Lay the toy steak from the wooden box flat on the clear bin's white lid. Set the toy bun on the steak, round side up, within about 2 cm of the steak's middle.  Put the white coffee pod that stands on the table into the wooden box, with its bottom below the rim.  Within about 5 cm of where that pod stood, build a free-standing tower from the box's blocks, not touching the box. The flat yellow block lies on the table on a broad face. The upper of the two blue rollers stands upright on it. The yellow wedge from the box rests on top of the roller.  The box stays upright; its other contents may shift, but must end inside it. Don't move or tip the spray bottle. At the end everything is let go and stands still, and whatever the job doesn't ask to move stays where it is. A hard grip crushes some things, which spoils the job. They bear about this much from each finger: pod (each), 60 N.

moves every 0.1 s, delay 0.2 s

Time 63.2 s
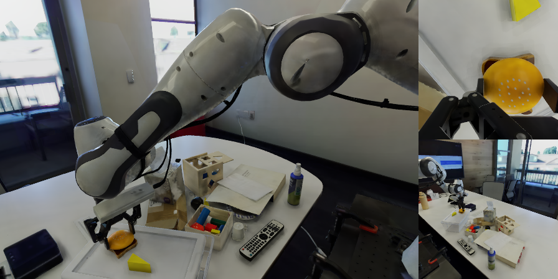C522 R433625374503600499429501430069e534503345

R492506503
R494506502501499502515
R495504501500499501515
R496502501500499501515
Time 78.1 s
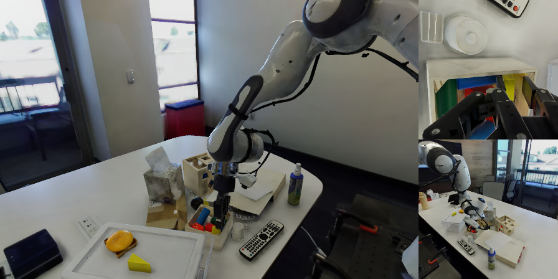C522 R504642404488591461469459414027e573489392

R487512501
R487512502
R488511502
R488511502
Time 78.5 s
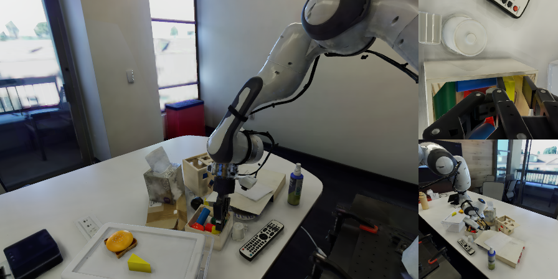C522 R504643403488591461469459414027e573490393

R488510502
R488510502
R489509502
R493507502
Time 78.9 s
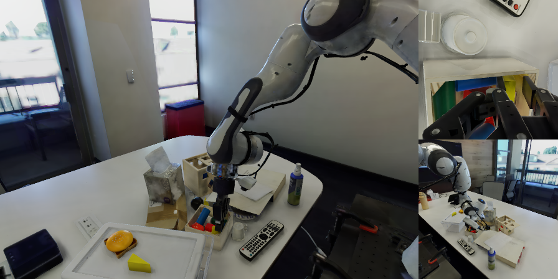C522 R503644403487591461470459414027e573491393

R496504501
R499501501
hold
R501498500
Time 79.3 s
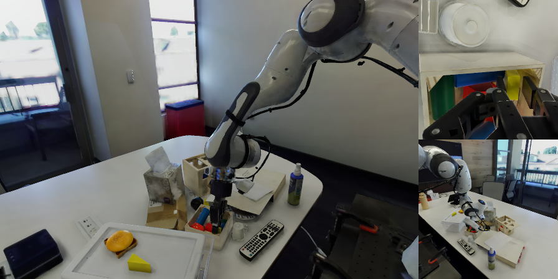C522 R501646404486591461470459414027e572494394

R502498500
R502498500
R502498500
R502498500
R502498500
R502498500
R502498500
R502498500
R502498500
R502498499
R502498499
R502499499
R502499498
R502499498
R502499499
hold
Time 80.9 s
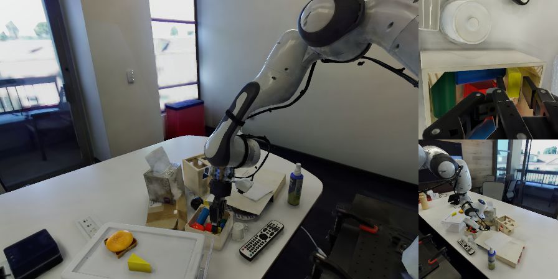C522 R500646404486591461470459414027e572494394

hold
hold
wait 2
R501501500500500500473
R501501500500500500473
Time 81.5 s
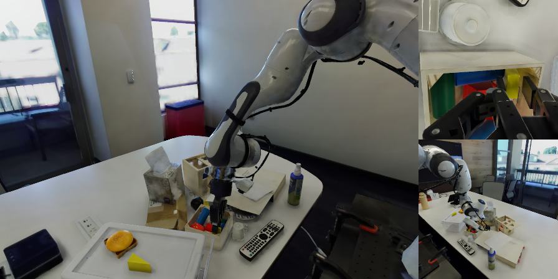C522 R501646404486591461471459414027e572493393

R501501500500500500476
R500500500500500500485
R500500500500500500487
R500500500500500500487
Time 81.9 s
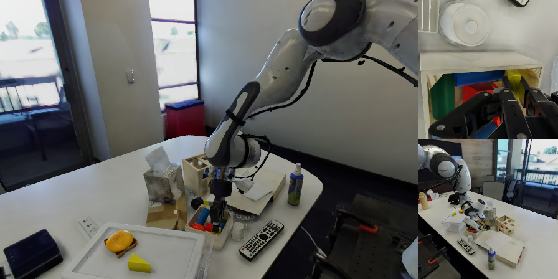C522 R501646404486591461471459414013e572493393

R500500500500500500487
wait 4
R503493502
R507486503
R509465507499500500490
R510445509
R502430500494499502490
R494422488489499503490
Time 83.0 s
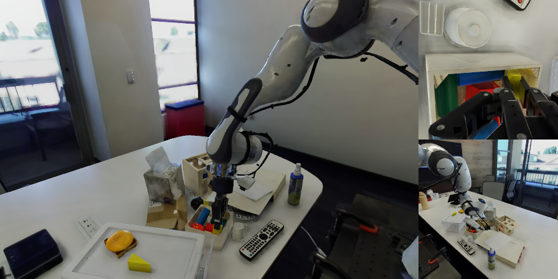C522 R502642405486591461470459414014e574490393

R487422476486499505490
R481425470485499506490
R474436461483498507490
R467446455481497507490
